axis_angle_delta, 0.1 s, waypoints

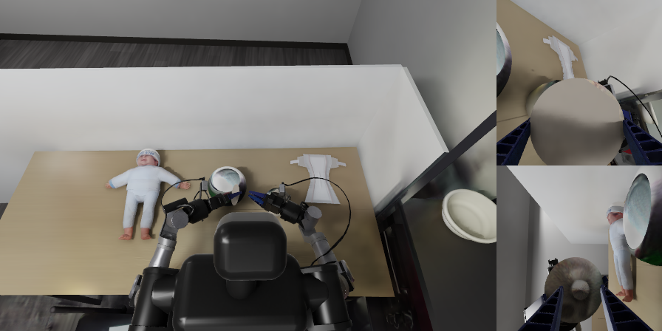R 441 -40 225, 51 86 8, 5 6 -100, 41. L 434 30 236, 54 -80 -24, -24 -42 87, 95. Camera -93 -20 1284, 54 -1 -84, -2 -100 0

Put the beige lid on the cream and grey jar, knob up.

right position: -0.6 -0.5 0.7; rotation: 0.88 -0.43 0.18 0.9; gripper: 4.2
left position: 0.9 -1.5 0.8; rotation: -0.94 -0.23 -0.24 7.2; gripper: 8.2
